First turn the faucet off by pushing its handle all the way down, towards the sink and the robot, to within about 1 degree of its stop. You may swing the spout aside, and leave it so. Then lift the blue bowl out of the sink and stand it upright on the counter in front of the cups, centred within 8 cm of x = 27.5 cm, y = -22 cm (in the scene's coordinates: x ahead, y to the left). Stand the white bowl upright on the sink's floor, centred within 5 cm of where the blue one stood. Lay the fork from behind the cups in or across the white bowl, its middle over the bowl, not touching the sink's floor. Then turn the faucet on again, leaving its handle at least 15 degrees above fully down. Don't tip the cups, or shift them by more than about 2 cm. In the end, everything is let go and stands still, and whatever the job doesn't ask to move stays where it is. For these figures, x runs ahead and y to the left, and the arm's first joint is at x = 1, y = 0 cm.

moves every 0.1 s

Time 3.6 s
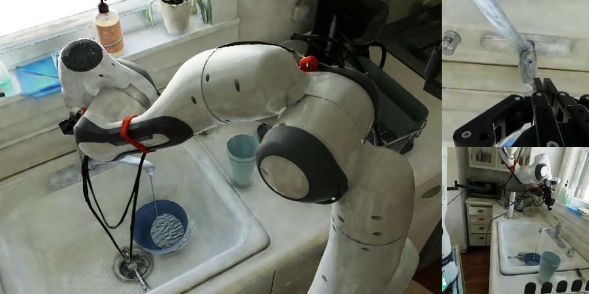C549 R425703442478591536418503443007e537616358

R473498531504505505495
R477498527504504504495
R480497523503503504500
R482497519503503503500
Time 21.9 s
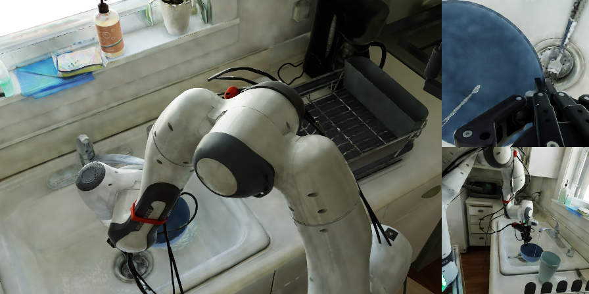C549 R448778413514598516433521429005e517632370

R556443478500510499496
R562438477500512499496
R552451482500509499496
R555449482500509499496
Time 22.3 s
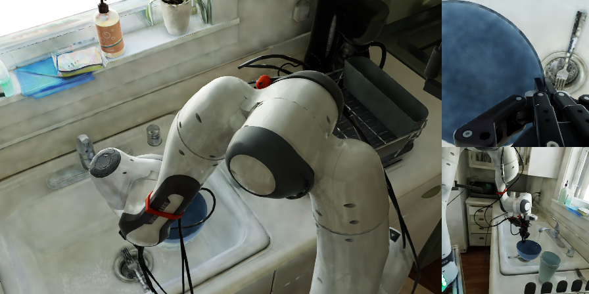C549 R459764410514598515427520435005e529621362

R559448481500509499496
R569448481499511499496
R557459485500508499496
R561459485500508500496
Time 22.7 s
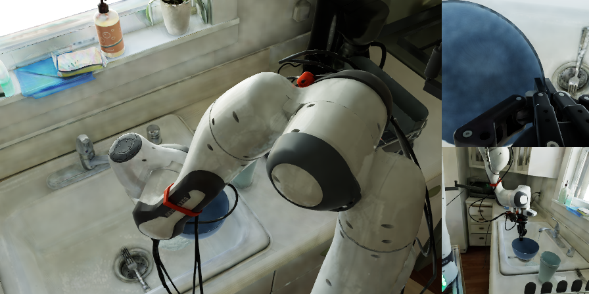C549 R471754407515598513422520441005e540614353

R560467487500508500496
R563473488499509500496
R564476490499509501496
R551482491500507501496
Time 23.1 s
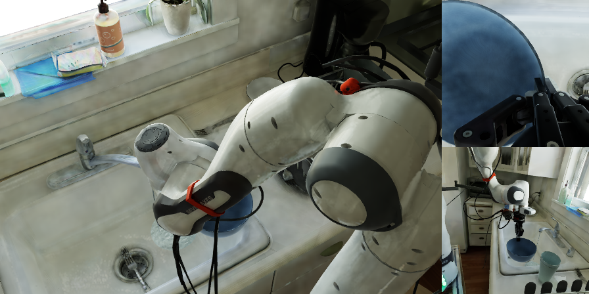C549 R487746406515598511417519448005e553610343

R550487492500507501496
R551490492499507500496
R556493493499508500496
R546494494499506500496
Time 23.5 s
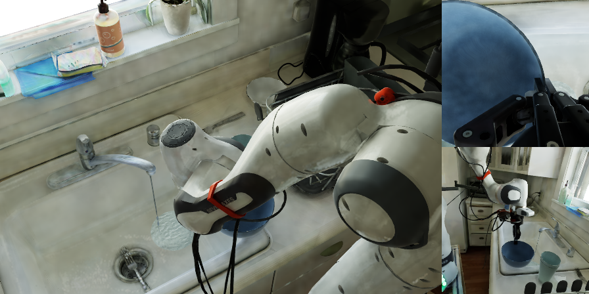C549 R499744406516598510413519454005e560609336

R547495494499507501496
R549497495499507501496
R554498496499508502496
R544498496499506501496
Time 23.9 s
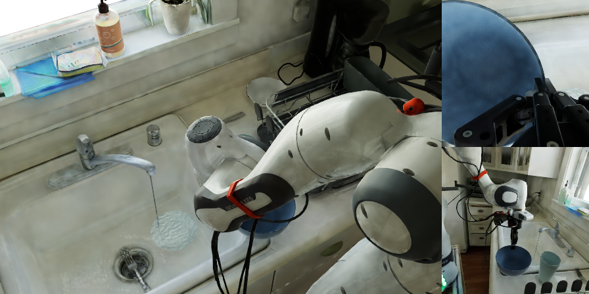C549 R509744406516598508410518459005e565609332

R543503498500505502496
R540507500501505501496
R540510502501505501496
R534510502501504501496
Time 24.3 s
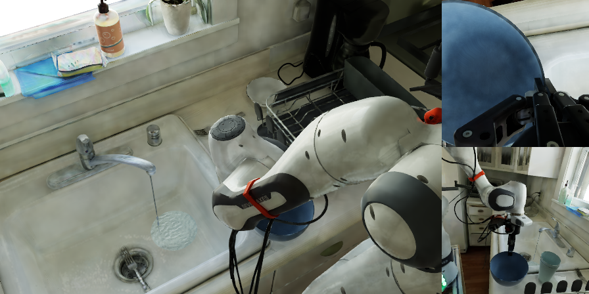C549 R522747407516599506408517465004e568610329

R525512502501502502496
R518513501
R513514500
R511515500501500501496
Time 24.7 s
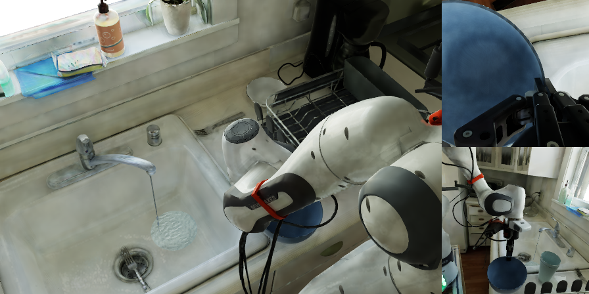C549 R526750407515599506407516467004e568610329

R508512500
R507512500
R505512500
R505512499
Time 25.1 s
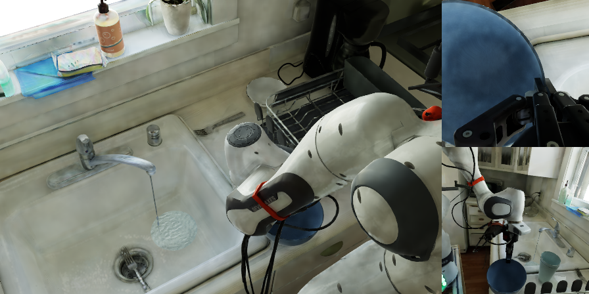C549 R527752408515599506407516466004e567609332

R505513499
R504511499
R504508499
R504505499
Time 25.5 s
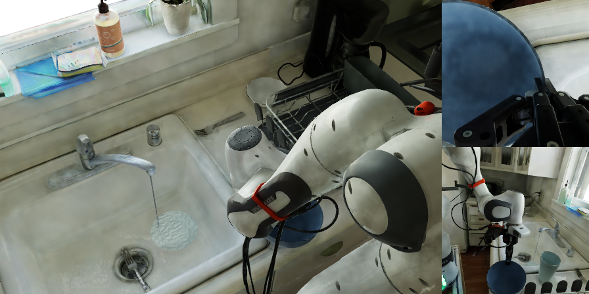C549 R527755408515599505407516466004e565609334

R504503499
R504502500
R504502500
R503502499
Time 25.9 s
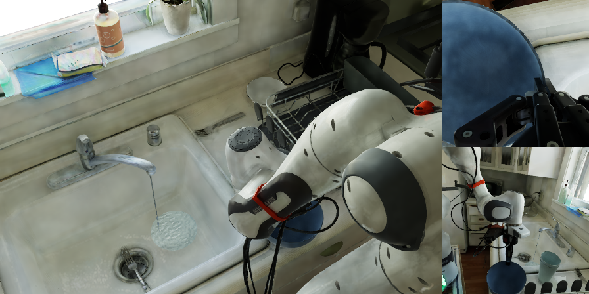C549 R528755408515599506407516466004e565609334

R502502498
R501501498
hold
hold
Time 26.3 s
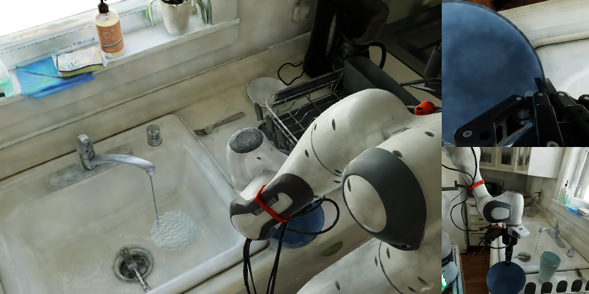C549 R528756408515599506407516467005e565609334

hold
hold
R501501498500500500532
R501501498500500500532
R500500499500500500530
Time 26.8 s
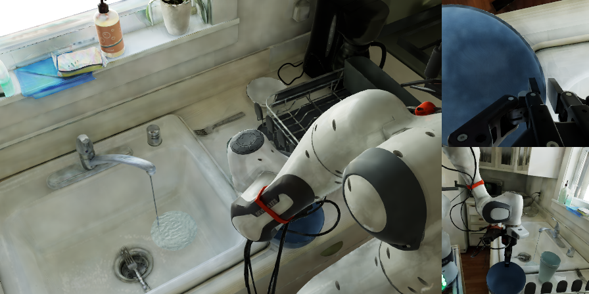C549 R528756407515599506407516467017e565609334

R499497501500500500520
R498495503501500500511
R498495503
R496481502
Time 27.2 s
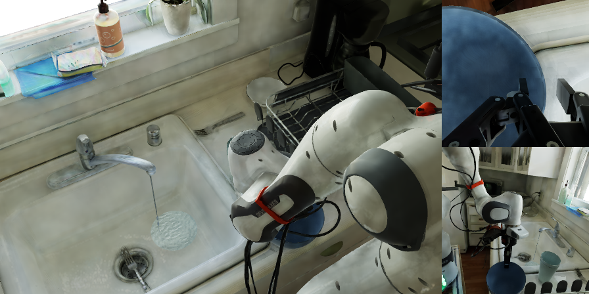C549 R528756407515599506407516467037e565609334

R494468500501500498500
R491453504
R487442507500499497500
R480439525500498497500
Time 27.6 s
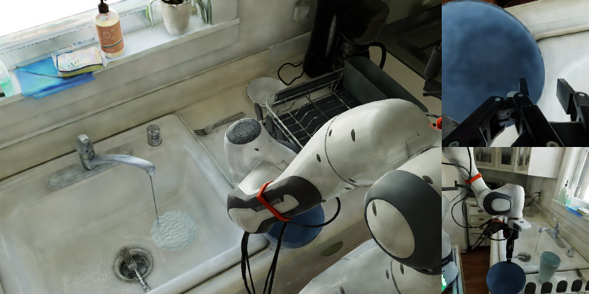C549 R527746410516598509407518468037e570610327

R476441539500497496500
R476453545499497496500
R477465546497498495500
R477475544496498495500
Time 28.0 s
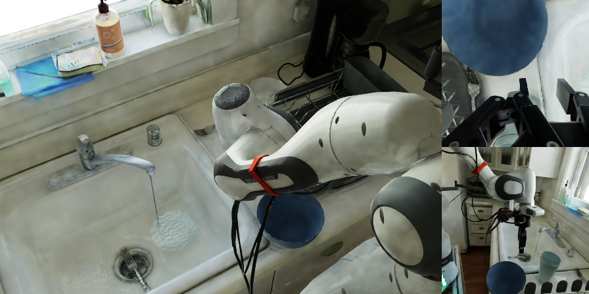C549 R522731422517598513407521468037e571610327

R481486533495498495500
R482489535495497495500
R483489537495497495500
R482487543495497495500
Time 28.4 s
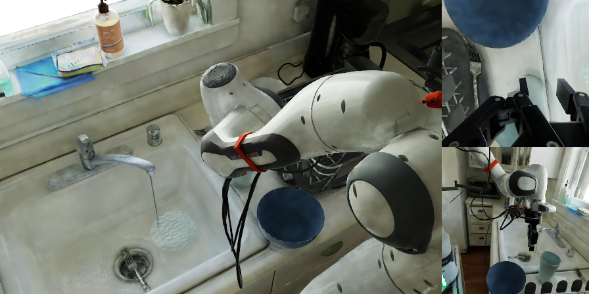C549 R518727432519597513408523468037e565609335

R485489536496498496500
R485491539496498495500
R485493542496497495500
R484493547496497494500
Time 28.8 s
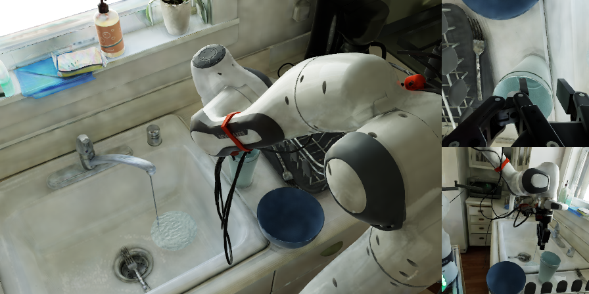C549 R515724443521597514409525467037e560609342

R487495540496497495500
R487498542497497494500
R487501544497496493500
R487502549498496493500
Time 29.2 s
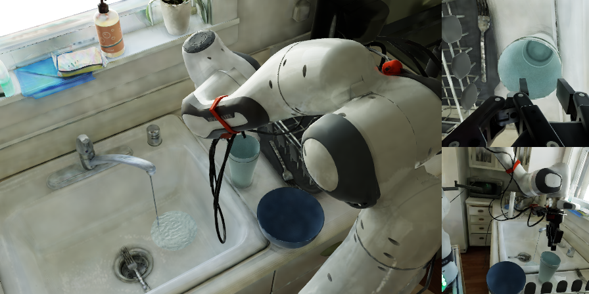C549 R513723453524596515410527467037e555611350

R488503540497497494500
R488507542497497493500
R489510543497496493500
R488513548498496492500
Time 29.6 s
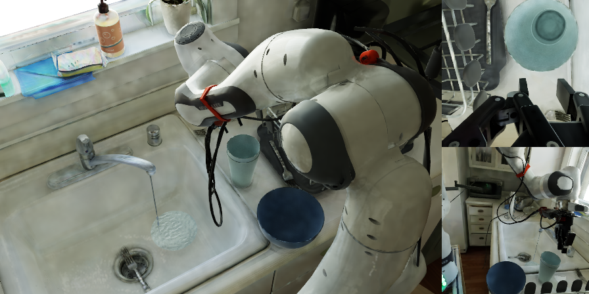C549 R511724466528595517412532466037e549614360

R489512539497496493500
R490515540497496493500
R491518542497496493500
R492520546498496492500
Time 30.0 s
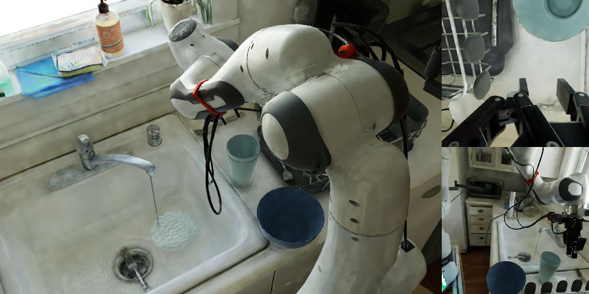C549 R510728477532593519414537464037e543618369

R492518538498497493500
R493520539498497493500
R495520541498497493500
R496521545498497493500
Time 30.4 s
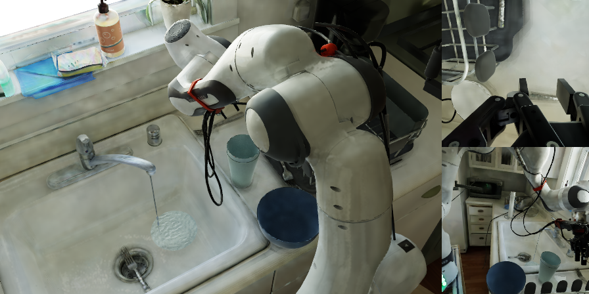C549 R510733488536591521417542464037e539624378

R496518537497497494500
R498520538497497495500
R500521540497497495500
R502522544497497495500
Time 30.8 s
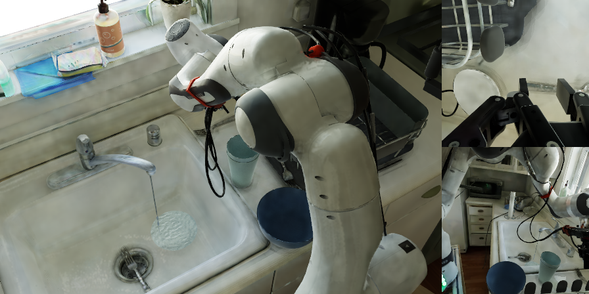C549 R512737498539590522418544463037e536630384

R501519537497497495500
R503520537497497496500
R505521538497498496500
R507522542497498496500
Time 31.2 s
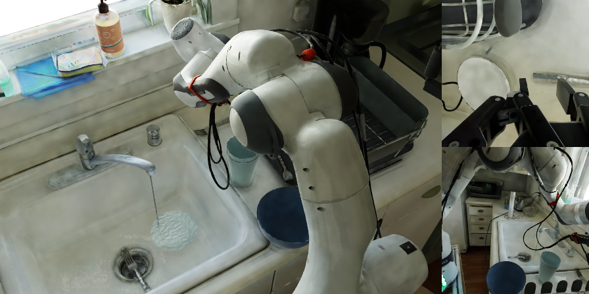C549 R516742510541588523420547463037e534638392

R504519534497498497500
R504521533497498497500
R503520530497498497500
R502519529496498498500
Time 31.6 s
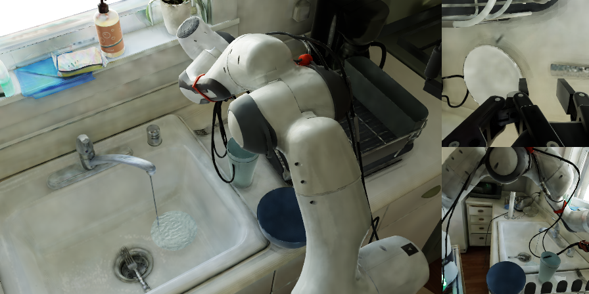C549 R520746519543587525421549463037e533646398

R502518526496498498500
R500516522496498499500
R496514515496499499500
R495513511496499500500
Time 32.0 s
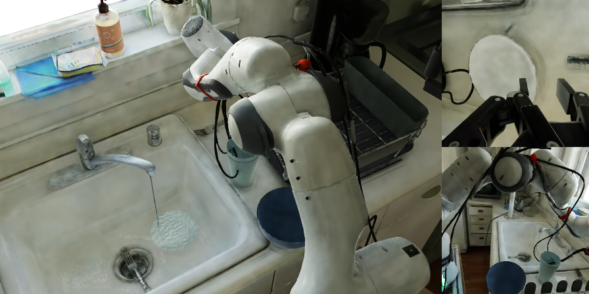C549 R523748526544586525422551463037e533652403

R493512508496499500500
R494511507495499500500
R495512507495499500500
R495512507495499500500
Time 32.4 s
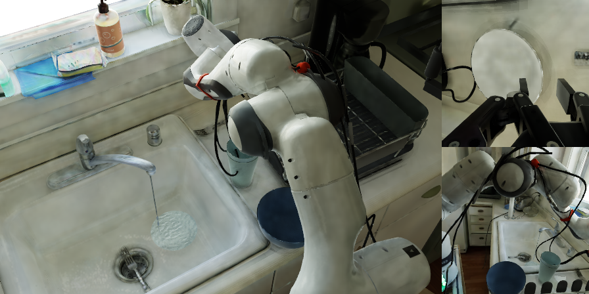C549 R524749529545586526423552463037e533655404

R494513506495499500500
R493513504495499501500
R492512501495499501500
R491510499495499501500
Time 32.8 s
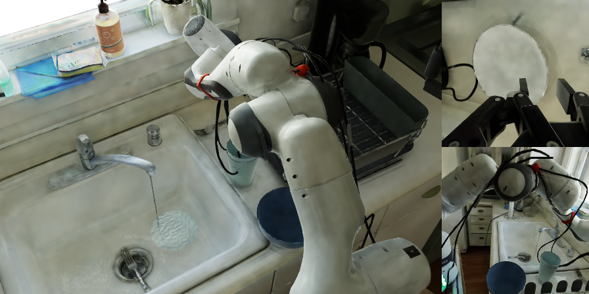C549 R525750531545585526423552463037e534658406

R491509497495499501500
R490509497495499501500
R491509496495499501500
R491508497496499501500
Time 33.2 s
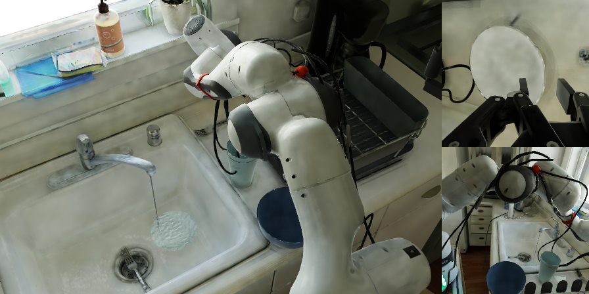C549 R525751531545586524423551461037e533659406

R492505498
R493502499
R496500500
R499498500
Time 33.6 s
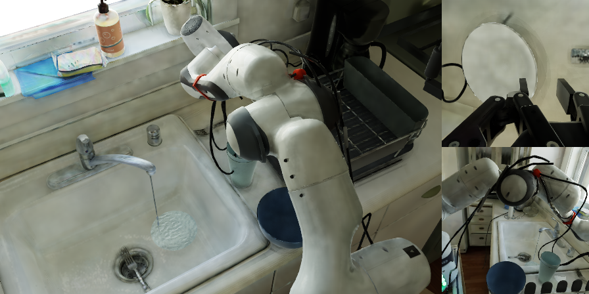C549 R523752530545587523423550459037e533661407

hold
hold
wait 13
R502508503
R504515508
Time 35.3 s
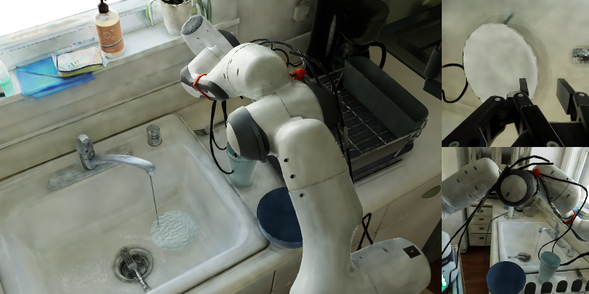C549 R523753530545587522423550460037e533661407

R506521511
R507526514
R506526516
R504525518
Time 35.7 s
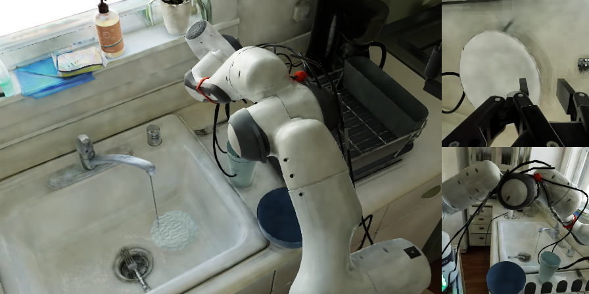C549 R527758530546587520423550460037e534664408

R503522519
R502520518502499502500
R500516517502499502500
R499513516502499502500
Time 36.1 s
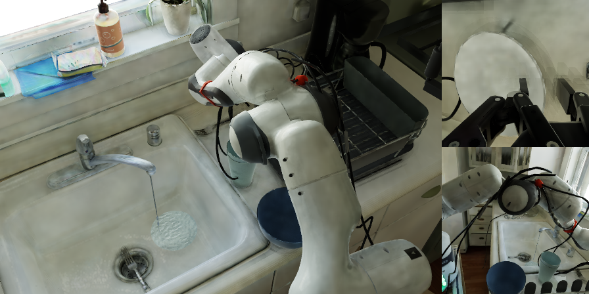C549 R529762532546587520423550460037e534667410

R497510515503498501463
R496509514503498501463
R495508513502498501467
R496506512502498501477
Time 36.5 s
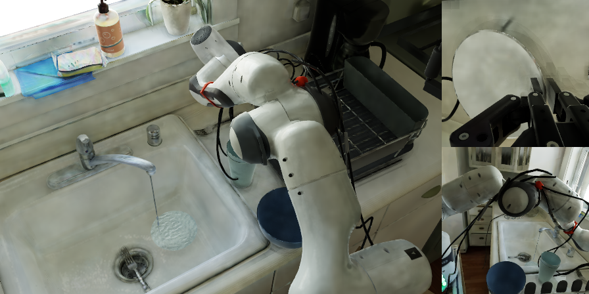C549 R529763532545587520423550460009e535668410

R496505512502499501487
R496506511
R495507509
R495507508
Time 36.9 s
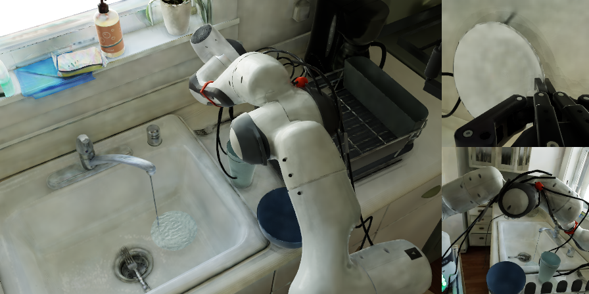C549 R529762534545587522423550460003e535669410

R492495501
R490483493
R487474489
R486466484
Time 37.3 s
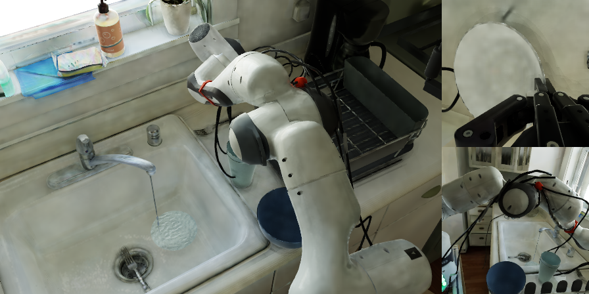C549 R527761534544587522423550460003e534669410

R490469484
R496476485
R501485486
R503491487
